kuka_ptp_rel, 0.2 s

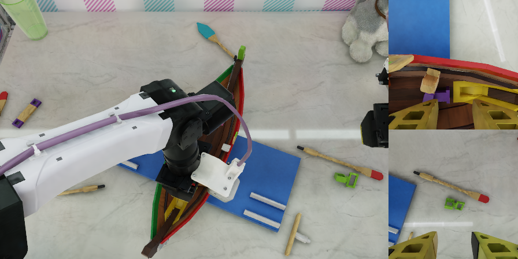R joints 0 78 72 -70 0 0, 272 -306 187, 24 0 -97, 0 -100 0, 29. L joints -49 109 84 -66 8 64, 218 28 93, -12 -9 -99, -92 39 7, 29. Camera 12 2 714, 46 3 -89, 1 -100 -2

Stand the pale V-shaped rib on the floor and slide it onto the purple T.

R: GRIP(29.7)
L: PTP_REL {A1 -0.19, A2 0.34, A3 0.06, A4 -0.39, A5 -2.34, A6 -0.36}
L: GRIP(29.2)
